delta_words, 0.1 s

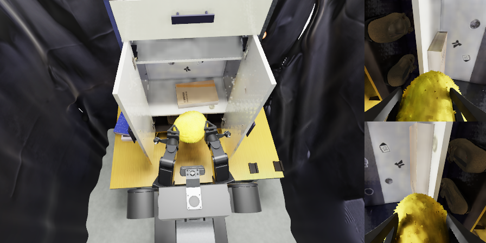R 127 1051 544, -18 25 95, 8 97 -24, 57. L -65 1067 528, 6 29 96, 5 -96 28, 57. Camera 1449, -2 88 48, 100 2 0

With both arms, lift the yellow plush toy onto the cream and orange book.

R left 18 up 34 away 14 tipaway 1 ccw 3 tipleft 2 close 1 L right 12 up 45 away 17 tipaway 3 cw 2 tipright 1 close 1
